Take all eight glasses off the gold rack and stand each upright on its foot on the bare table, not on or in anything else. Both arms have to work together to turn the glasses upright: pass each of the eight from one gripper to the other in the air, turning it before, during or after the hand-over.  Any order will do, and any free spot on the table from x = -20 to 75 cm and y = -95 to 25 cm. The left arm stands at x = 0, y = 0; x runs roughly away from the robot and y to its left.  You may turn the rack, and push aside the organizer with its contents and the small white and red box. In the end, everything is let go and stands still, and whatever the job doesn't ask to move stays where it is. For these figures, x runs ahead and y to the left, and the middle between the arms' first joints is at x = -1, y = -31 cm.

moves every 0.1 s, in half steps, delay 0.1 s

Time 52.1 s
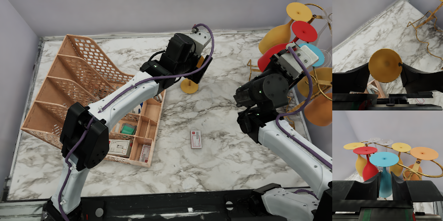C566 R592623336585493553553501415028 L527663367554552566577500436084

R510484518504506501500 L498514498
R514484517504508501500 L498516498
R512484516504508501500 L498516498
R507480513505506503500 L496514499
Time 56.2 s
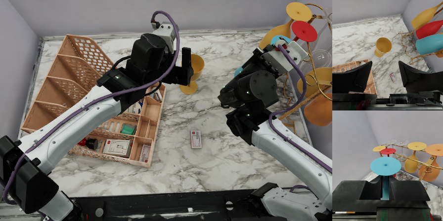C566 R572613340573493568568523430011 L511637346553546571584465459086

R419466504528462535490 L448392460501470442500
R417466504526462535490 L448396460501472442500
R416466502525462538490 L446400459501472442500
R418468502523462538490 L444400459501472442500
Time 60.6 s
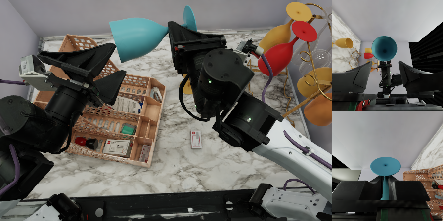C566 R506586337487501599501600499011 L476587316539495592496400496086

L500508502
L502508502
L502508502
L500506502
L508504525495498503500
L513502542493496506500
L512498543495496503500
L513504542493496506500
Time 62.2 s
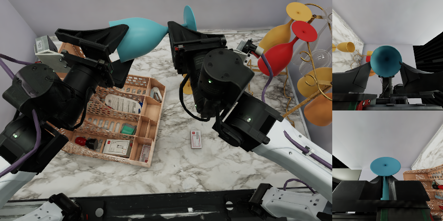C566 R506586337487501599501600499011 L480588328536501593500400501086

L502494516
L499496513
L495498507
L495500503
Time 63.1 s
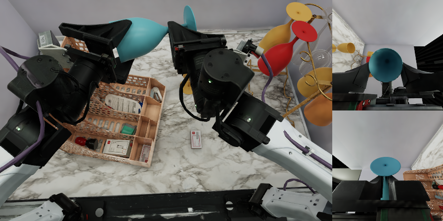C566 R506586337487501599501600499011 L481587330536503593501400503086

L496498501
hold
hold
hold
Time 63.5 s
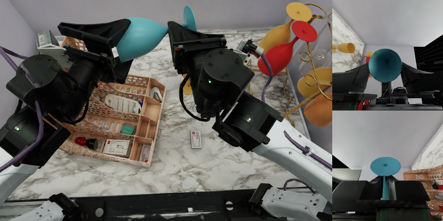C566 R506586337487501599501600499011 L481587330535503594501400503086

L500498500500500500460
L500498500500500502460
L500498500500500502460
L500498500502500500460
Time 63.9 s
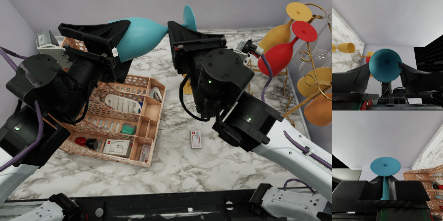C566 R506586337487501599501600499011 L480587330535503594501400503082

L500498500502500500460
R500502500500500498519
R500502500500500498519
R500502500500500498518
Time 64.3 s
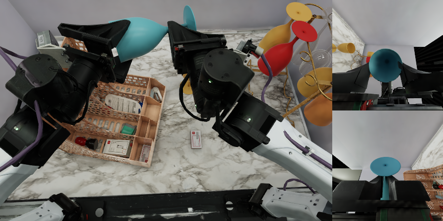C566 R506586337486501599501600499019 L480587330535504594501400503082

hold
hold
hold
hold
R504502472
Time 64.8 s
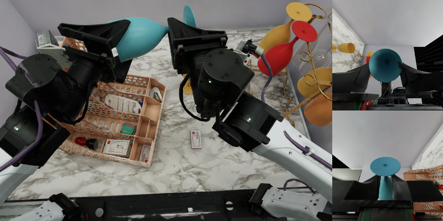C566 R506586337486501599501600499029 L480587330535503594501400503082

R507502447
R519506422501504494500
R529506410502508491500 L500504500
R535512427501512487500 L500506502
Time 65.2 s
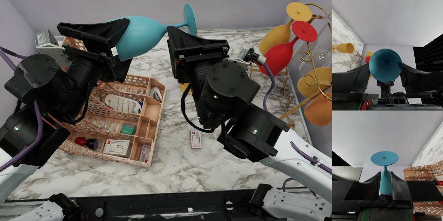C566 R507585326483499599500600501029 L480586330535502594500400502082

R553524470503524475500 L501518512501500512490
R565536508502532463500 L499532523501502522490
R574548531504538452500 L503546530502504534490
R578546536503538450500 L509560531500508545490
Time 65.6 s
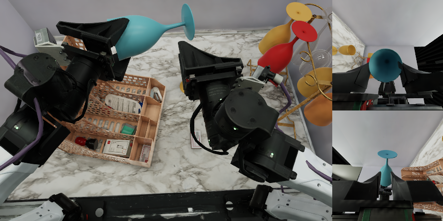C566 R513587321490498599508600503029 L479587332533503594505400501082

R584540539503540450500 L520564516499516551490
R586532536503538450500 L525562503500520555490
R585530532503538450500 L528556486499522558490
R583532533501538449500 L529554475499524558490
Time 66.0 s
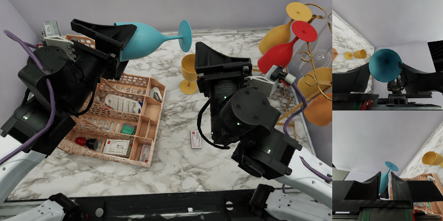C566 R524593327506497600530595501029 L480596335535510593527404500082

R583530531497538449500 L533552466499526558490
R581530531495538450500 L536548459498526556490
R581530531493538450500 L544548449500528555490
R580534529491538451500 L546550447500528555490
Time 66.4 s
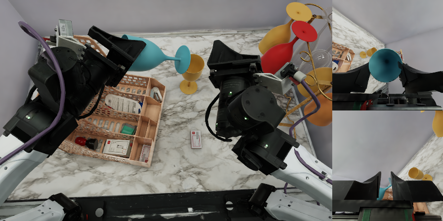C566 R535597332522493597550586495029 L483604332540520590551414497082

R578536530489538449500 L543556445500526555490
R576538530487538450500 L539560446498524556490
R573540533485538450500 L537566447499522558490
R572540531483536451500 L537570445499522558490
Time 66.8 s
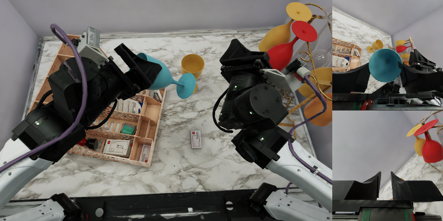C566 R547601336538490592565574482029 L490612324546530584569429487082

R574536531481536453500 L537572445500520557490
R574536529480538455500 L534572443500520557490
R574534529478538456500 L533572446502520555490
R572538527476538456500 L529576448502522557490
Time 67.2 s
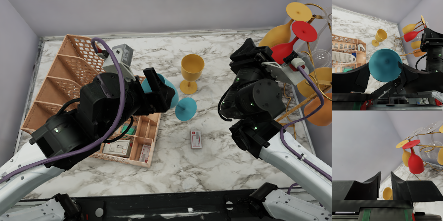C566 R558605341551487585574558465029 L497621315548541578582448477082

R574538527474538457500 L528576451502522555490
R573536525472538459500 L526578453502524557490
R573536525470538459500 L525578456502524555490
R573536523471538461500 L523576456504526554490
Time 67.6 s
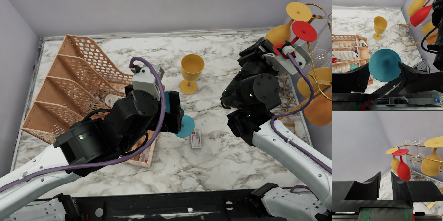C566 R570610346564484575574536444029 L504633307546552572589472463082

R573534525472538465500 L522578460505526552490
R573532525472536467500 L520580463507526550490
R551520517479526478500 L511562475504518538490
R543512517484520485500 L503568485502512528490
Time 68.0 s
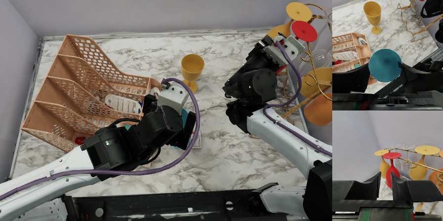C566 R579617350573483566569517429029 L509642302545559568587489452082

R535504517492516492500 L497568495500506520490
R535504521493516495500 L497568497502504516490
R531506522493514497500 L503558497501504512490
R518500516496508499500 L506546499501502506490
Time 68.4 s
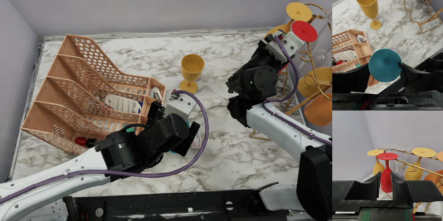C566 R585619352577482561563510423029 L508652301542563566585498448082

R508496510 L506536499
R504496509 L503530497
R502496510 L503528497
R502496510 L503528497
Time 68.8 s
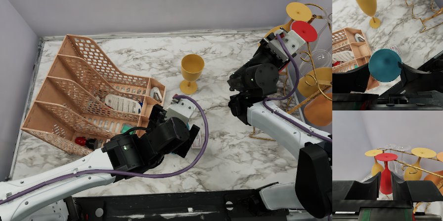C566 R587620352578483560562510422029 L509656302542563566585498447082

R502496510 L503530497
R502498508 L502532498
R501502506 L500528498
R500506502 L499522496
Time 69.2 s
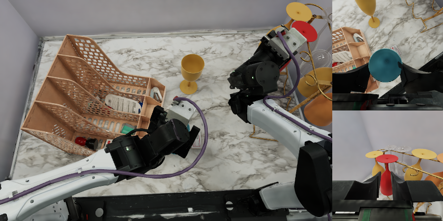C566 R587618353578482560562510422029 L509659302543562566585498447082

R500504502 L499514496
L499512494
L497514495
L497514495499500506490
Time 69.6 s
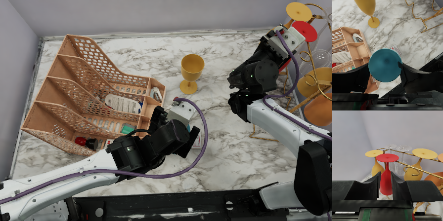C566 R587619354578483560561509422029 L510660302543562566585498447082

L495514495499500506490
L497510495
L497506495
L497502497
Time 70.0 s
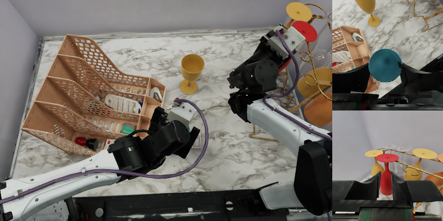C566 R587619354579483560561509422029 L510661302542562566585499447082

L498502498
L496502499
L496502499
hold
hold
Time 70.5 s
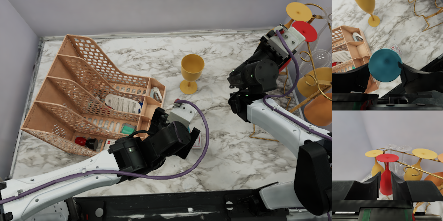C566 R587619354579483560561509422029 L509661302541563566585500447082

hold
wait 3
R512500506500504500500 L502506500
R523500513502508500500 L502512500
R521502514500508500500 L502512500
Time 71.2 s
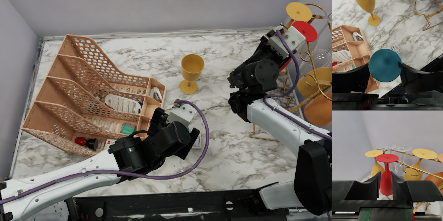C566 R588619354579483559561509421029 L509662301541563566585501447082

R521504514500508500500 L502514502
R517502511500506500500 L507510503
R519498512502506500500 L509510504
R514500509 L509506504
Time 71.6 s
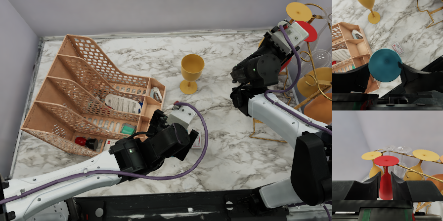C566 R591619356582483555557508418029 L508664301540564565585501447082

R512502508502504500500 L509504504
R510500508 L507504503
R512498510502504500500 L507504503
R516498509 L506504501
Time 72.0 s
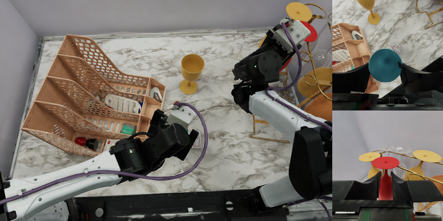C566 R594620358583483553555508417029 L508664301541563566585501447082

R512500510502504500500 L506506501
R506500507 L504506501
R501500506 L502504500
L502504500
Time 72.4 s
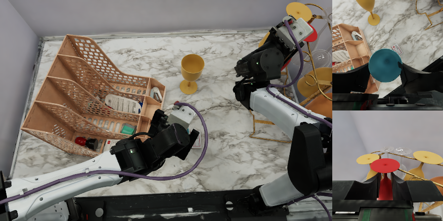C566 R596620359584483551553508416029 L509664302541562566585500447082

L500504498
L500504498
L500504498
L500504498
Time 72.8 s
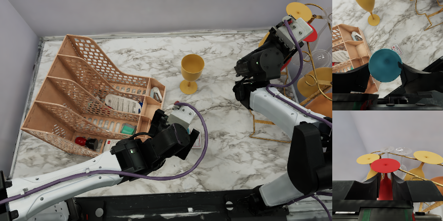C566 R596620359584483551553508416029 L509664302541562567585500447082

L500504498
L500504498
L500504498
L500504498
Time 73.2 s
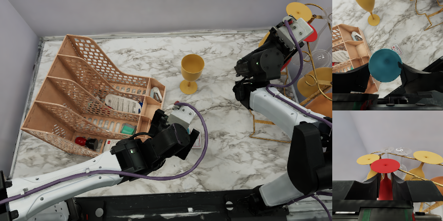C566 R596620359584482551553509416029 L509664302541562567585500447082

L500504498
L500504498
R500500500500500500471 L500504498498500500514
R500500500500500500471 L500504498498500500506
R500500500500500500482 L500504498498500500506
R500500500500500500491
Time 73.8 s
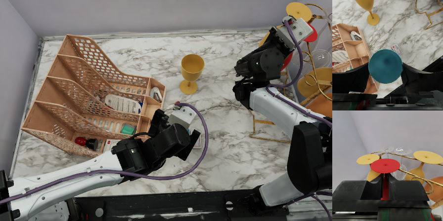C566 R596620359584482551553509416010 L509666302541563566585501447086

R500500500500500500491 L498488500
R500500500500500500491 L498484502
L498458498
L495434495
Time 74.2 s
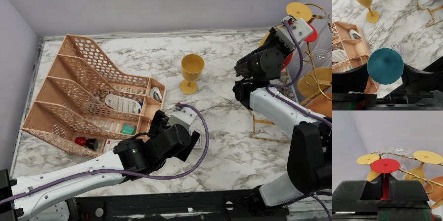C566 R596620359584482551553509416010 L509667301540565565584501446087

R492496502500498500491 L494404493
R484492502502496502491 L498378492505498493500
R480492502 L500388492505498493500
R474486504502494502491 L488398492504492489500
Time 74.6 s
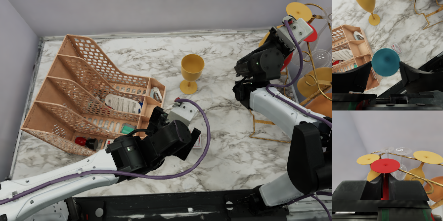C566 R596620359584482551553509416010 L509657300541564565584500447087

R466484503504492501491 L474406494501484485500
R458482503504488501491 L465414498501476475500
R456482504504488501491 L464410502502468465500
R441474503507484505491 L463414508503464456500
